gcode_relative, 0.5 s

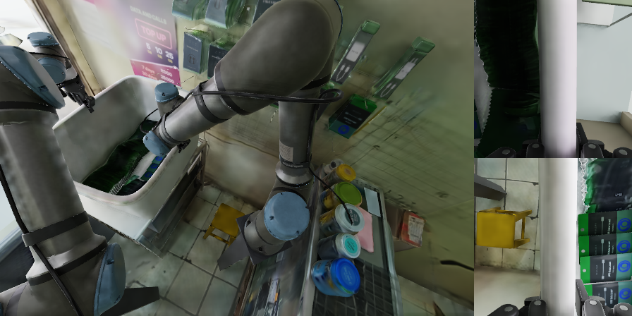R 478 -85 -16, 0 0 -100, 62 78 0, 25. L 827 274 -20, 0 -1 -100, 63 78 -1, 26. Camera -59 -40 663, 49 -36 -80, -37 -91 19

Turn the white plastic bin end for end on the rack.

T1 G91 G1 X-2.3 Y3.6 Z-0.3 A0.0 B-0.1 C-1.2 S0.0
T2 G91 G1 X4.4 Y-3.0 Z0.0 A0.0 B0.0 C-1.1 S0.2
